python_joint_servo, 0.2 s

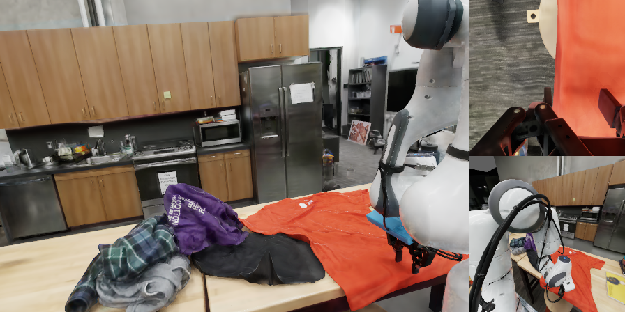R joints -31 7 -2 -167 -6 176 62, 282 -175 21, 0 0 -100, 100 0 0, 52. Camera -212 437 576, 94 -23 -26, -26 -96 -10
arm.servo_j([-0.546, 0.126, -0.034, -2.907, -0.098, 3.070, 1.078])
arm.gripper.move(0.052)

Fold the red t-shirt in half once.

arm.servo_j([-0.561, 0.153, -0.028, -2.895, -0.099, 3.084, 1.070])
arm.gripper.move(0.013)
